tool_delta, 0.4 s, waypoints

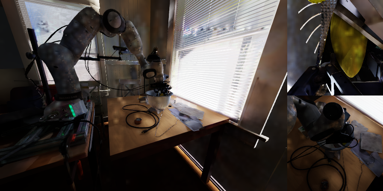R 179 261 895, 23 92 32, -92 9 38, 56. Camera 387, 0 28 96, 100 0 0

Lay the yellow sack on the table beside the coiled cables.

R500500503500500500448
